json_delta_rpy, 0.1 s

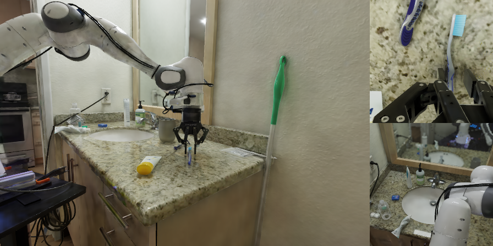R 376 -607 18, -7 -4 -100, 38 -92 1, 32. Camera -269 -847 228, 91 38 -15, 39 -92 3

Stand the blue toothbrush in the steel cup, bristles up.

{"arm": {"position": {"x": -0.2, "y": 0.0, "z": -1.6}, "rotation": {"roll": -0.1, "pitch": 0.0, "yaw": 0.0}, "grip": 0.27}}
